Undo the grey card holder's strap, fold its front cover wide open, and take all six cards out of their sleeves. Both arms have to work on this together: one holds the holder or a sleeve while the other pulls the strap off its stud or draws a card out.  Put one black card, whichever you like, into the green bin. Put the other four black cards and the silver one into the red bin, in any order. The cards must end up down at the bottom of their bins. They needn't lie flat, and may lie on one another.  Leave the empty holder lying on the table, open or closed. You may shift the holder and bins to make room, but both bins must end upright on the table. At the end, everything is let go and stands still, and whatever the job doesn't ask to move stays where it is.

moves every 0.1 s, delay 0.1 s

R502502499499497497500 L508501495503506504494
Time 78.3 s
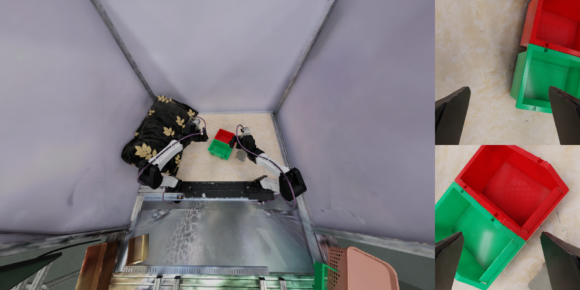C561 R524705372458542580589536527084 L464699378533565568594474479084

R503504498497494495500 L517501490505512508494
R504505497496491492495 L523502487508518512490
R504504498497489491495 L526503485510521514494
R503501498497488490494 L524503486511522515490
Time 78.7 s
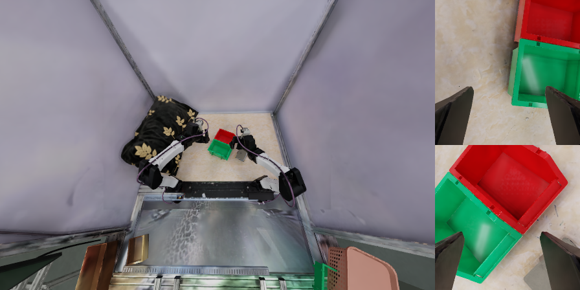C561 R526708371457548576590533530080 L470699374538565566592481466073

R502501497498487490500 L523504488512521516494
R502502497497486489495 L523502489513521516490
R503503496497486489500 L524502490513522516494
R504503497497486489500 L524503491513522516490
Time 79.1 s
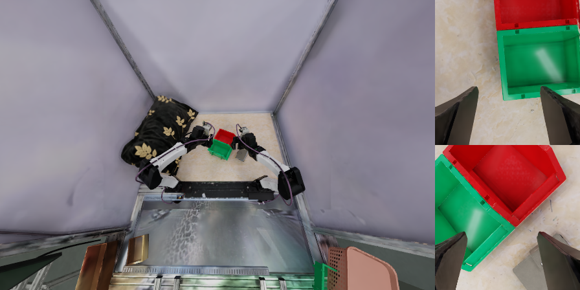C561 R527710370454555569589526538075 L477700368543566562584498445062

R504503496497486490500 L525503491513521515493
R504502496497486490495 L526501492513522515490
R503502496497486490495 L527498492514522514494
R503503495497486490495 L527496494514522513490
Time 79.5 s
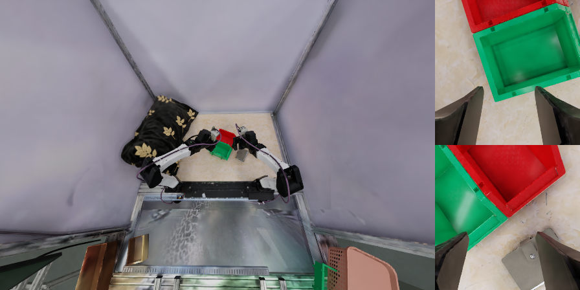C561 R529712369453563562587520546071 L484704363546568557568514428051

R503503495496486490500 L529493494515522513493
R504504495496486490500 L530490494515522512490
R505503496496486490500 L531491494515522512494
R505503495496486490495 L530493493514522512490
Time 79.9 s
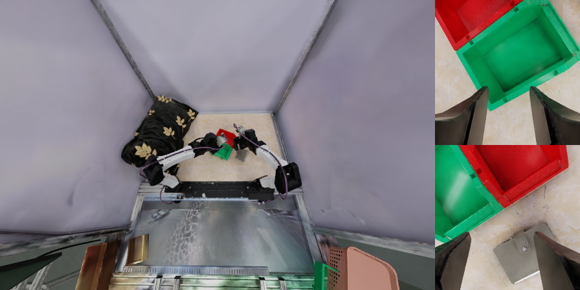C561 R530713368452570553583515554069 L493704359549569553548529417040

R505503495496486490495 L529495493514522513494
R505503494496486490494 L528497493514522513490
R505504494496486491500 L527499493513522514494
R506504494496486491495 L526502494513522514491
